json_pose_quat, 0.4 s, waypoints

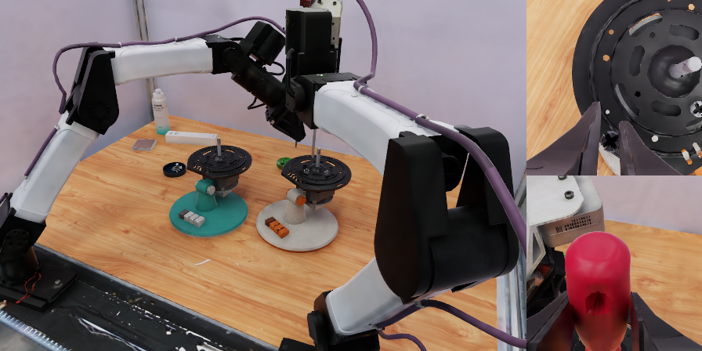R 345 -168 353, 99 8 -7, 8 -100 2, 28. L 419 -119 204, 29 -73 -62, -92 -38 2, 10. Camera -369 -308 585, 81 28 -52, 33 -94 1
{"right": {"position": [0.345, -0.168, 0.353], "rotation": [0.020, -0.731, -0.035, -0.681], "gripper": 0.028}, "left": {"position": [0.419, -0.119, 0.204], "rotation": [0.252, 0.750, -0.497, 0.357], "gripper": 0.010}}

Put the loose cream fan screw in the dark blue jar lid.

{"right": {"position": [0.352, -0.169, 0.371], "rotation": [-0.071, -0.710, 0.077, -0.697], "gripper": 0.000}, "left": {"position": [0.417, -0.040, 0.237], "rotation": [0.245, 0.748, -0.508, 0.350], "gripper": 0.005}}
